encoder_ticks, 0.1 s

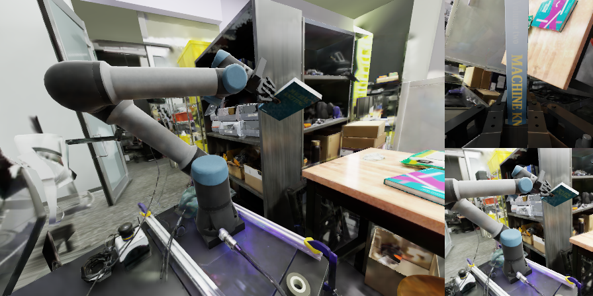R joints -188 -132 134 -147 -98 70, 374 44 349, 78 -26 -57, -62 -26 -74, 19. Camera -163 -421 322, 45 86 -24, 87 -49 -12
-97,542,3575,378,933,2840,19

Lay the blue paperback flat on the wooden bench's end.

-218,617,3648,213,1046,2829,0
